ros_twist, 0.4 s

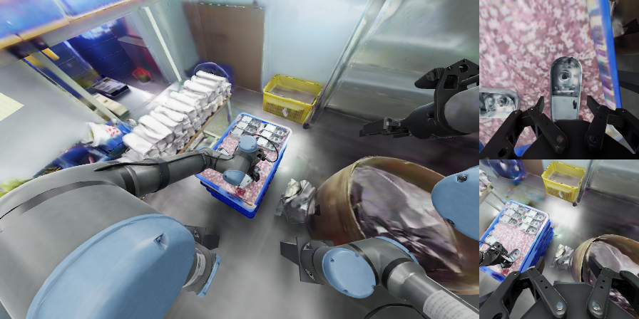R 371 -368 419, 47 0 -88, 0 -100 0, 87. L 372 26 33, 0 0 -100, -66 -75 0, 88. Camera 66 -1 761, 49 11 -87, 10 -99 -7

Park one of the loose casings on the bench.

right_twist: {linear: {x: 0.000, y: 0.000, z: 0.000}, angular: {x: 0.00, y: 0.00, z: 0.00}}
right_gripper: {position: 0.087}
left_twist: {linear: {x: 0.000, y: 0.000, z: -0.010}, angular: {x: 0.00, y: 0.00, z: -0.01}}
left_gripper: {position: 0.088}
